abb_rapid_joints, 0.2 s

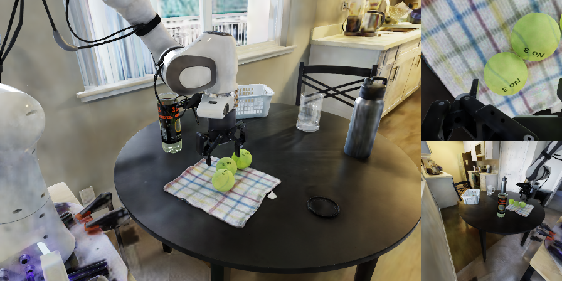R joints 22 8 -33 -143 12 151 86, 471 -107 99, 3 -1 -100, 96 -29 4, 89. Camera 13 -577 505, 59 67 -46, 74 -67 -3
MoveAbsJ [21.8,8.1,-33.4,-142.7,12.3,151.3,86.1], vmax, fine, tool0;
g_MoveTo 88.6;

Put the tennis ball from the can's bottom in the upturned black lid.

MoveAbsJ [21.6,8.2,-33.8,-142.2,11.8,148.7,85.1], vmax, fine, tool0;
